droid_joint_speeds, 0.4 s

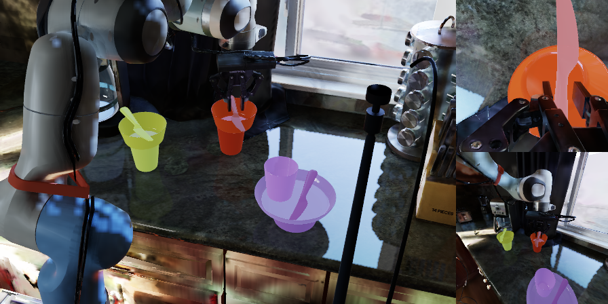R joints -5 18 -6 -101 2 119 -38, 627 -110 152, -2 0 -100, -44 90 1, 29. Camera -547 -463 889, 77 25 -59, 30 -95 0

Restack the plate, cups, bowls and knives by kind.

[0.00, 0.01, 0.00, -0.01, 0.00, 0.02, 0.00, 0.67]
